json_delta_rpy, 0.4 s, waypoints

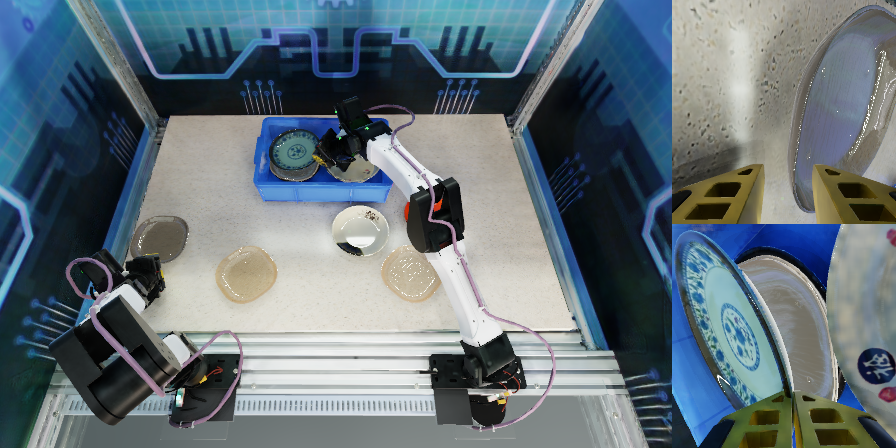R 541 51 75, 31 63 -71, -32 -64 -70, 3. L 235 437 28, 67 11 -74, 73 9 68, 27. Camera -113 0 846, 50 0 -87, 0 -100 0

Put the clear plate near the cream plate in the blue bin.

{"right": {"position": {"x": -3.2, "y": 2.7, "z": -6.9}, "rotation": {"roll": -0.7, "pitch": 0.8, "yaw": 0.1}, "grip": 0.00}, "left": {"position": {"x": 21.3, "y": 1.9, "z": -3.8}, "rotation": {"roll": -2.0, "pitch": 2.3, "yaw": -2.6}, "grip": 0.25}}
